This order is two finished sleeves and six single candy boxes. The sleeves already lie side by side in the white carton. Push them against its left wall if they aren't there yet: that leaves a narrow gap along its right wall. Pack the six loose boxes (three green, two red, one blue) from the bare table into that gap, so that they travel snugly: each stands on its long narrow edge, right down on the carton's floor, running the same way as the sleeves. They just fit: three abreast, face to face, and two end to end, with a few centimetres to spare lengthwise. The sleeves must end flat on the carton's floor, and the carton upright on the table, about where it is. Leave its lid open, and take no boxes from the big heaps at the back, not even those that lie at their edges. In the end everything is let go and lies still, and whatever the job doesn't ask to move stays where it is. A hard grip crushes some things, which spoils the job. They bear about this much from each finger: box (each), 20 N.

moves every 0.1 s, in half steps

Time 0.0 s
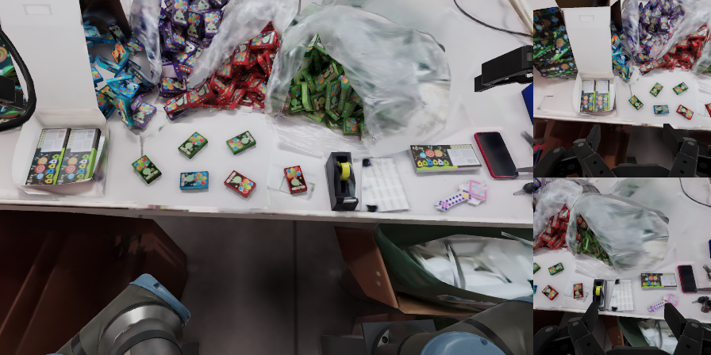C563 R589583332499588547600499504088 L406584320497588547600500505087

L498512504498500500460
L493524507496500500460
L484558521492500499460
L478582528488498499460
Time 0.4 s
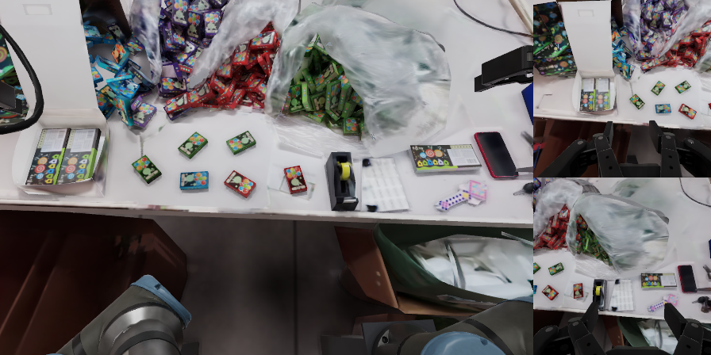C563 R589583332499588547600499504088 L404590322497590544600500506050

L470616542482498499460
L468632546480498498460
L464646551478500498470
L464646551478498498485
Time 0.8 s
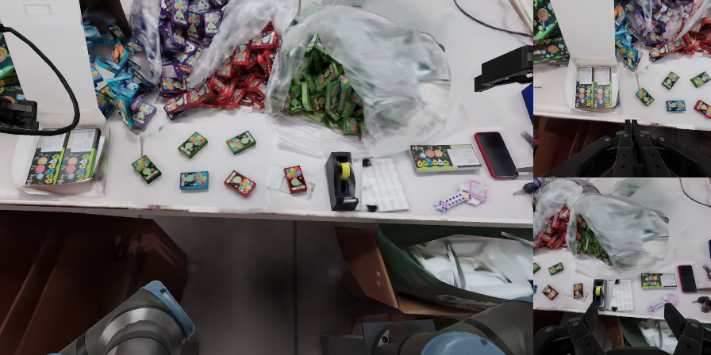C563 R589583332499588547600499504088 L399610330498594535600500507005

L464644551478498498495
L464646551478498498500
L464644549480500498500
L464642549480500498500
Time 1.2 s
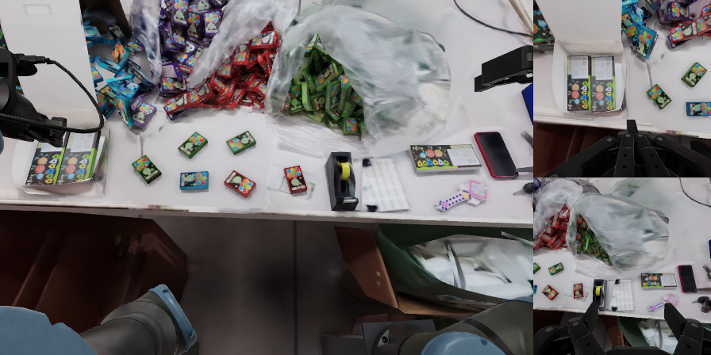C563 R589583332499588547600499504088 L392639340499598520600500508000

L468634544486498499500
L472628542488498499500
L479604534
L484588529
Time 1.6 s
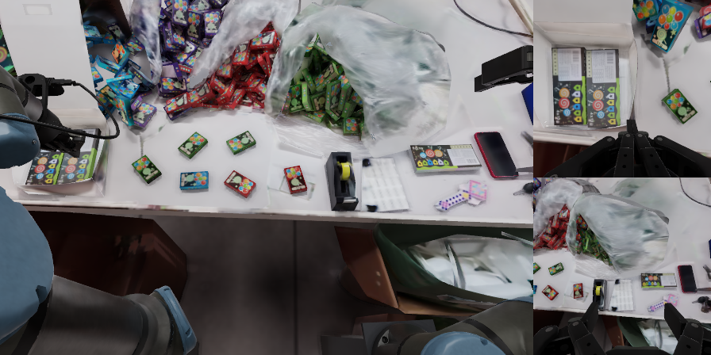C563 R589583332499588547600499504088 L387661347499599514600500508000

L488554519
L493540511
L498516504
L500510502
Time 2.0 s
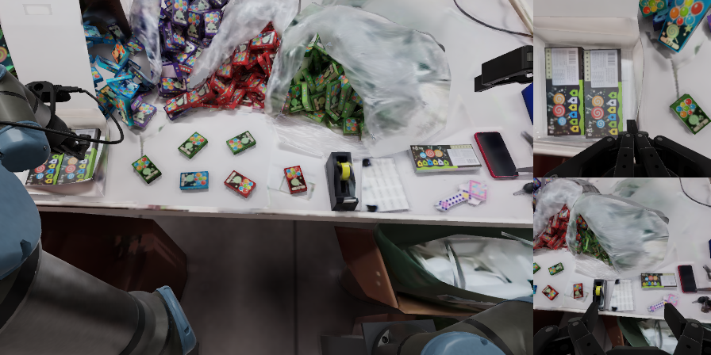C563 R589583332499588547600499504088 L385667349499599514600500508000

hold
hold
L501508508496500500500
L501514514494500500500
L499530532488500499500
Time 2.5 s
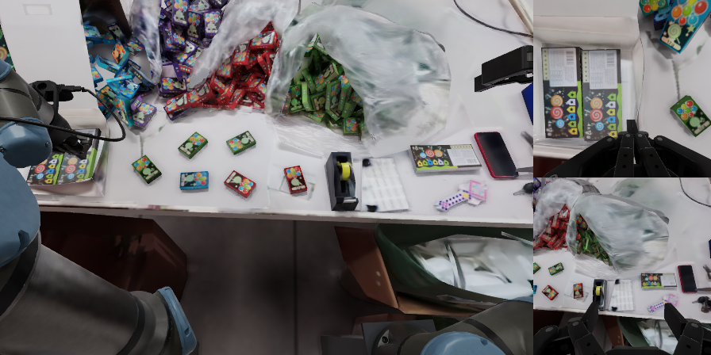C563 R589583332499588547600499504088 L386669351499599511600500508000

L499540542484500499500
L498550548482500499500
L499552542484500499500
L500552528490500499500
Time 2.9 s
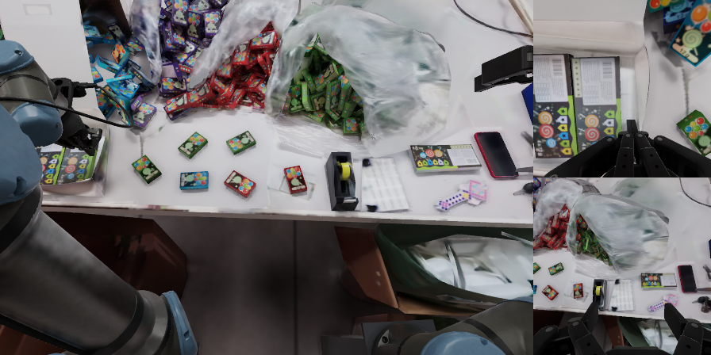C563 R589583332499588547600499504088 L385677358500600502600500508000

L501552516494500500500
L496542506
L492536501
L484522499
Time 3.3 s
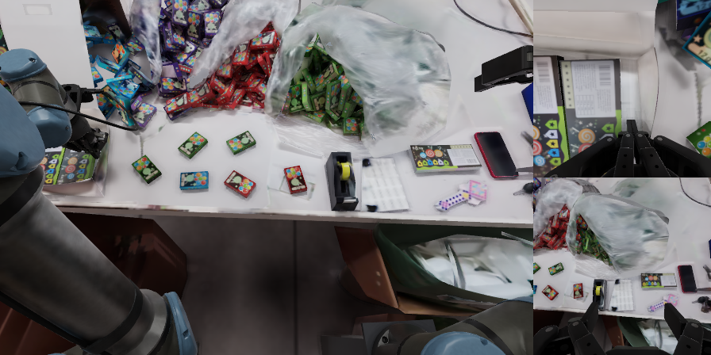C563 R589583332499588547600499504088 L384684360500600500600500508000

L476514498
L472504498
L472500500
L478500498
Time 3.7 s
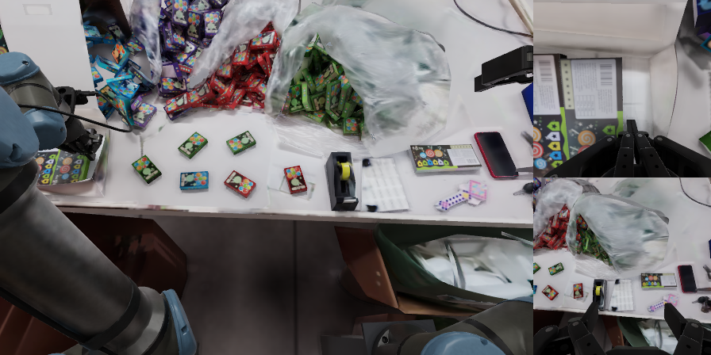C563 R589583332499588547600499504088 L380685359500600500600500508000

L484502499
L494498500
L500496500
L508474499
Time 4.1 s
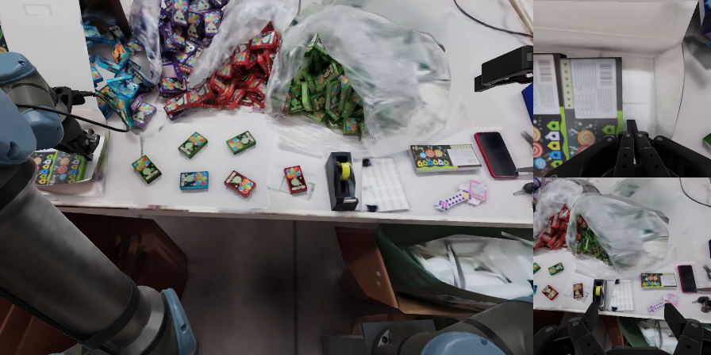C563 R589583332499588547600499504088 L379685359500600500600500509000

L514456497
L519432494
L515422491
L511432493
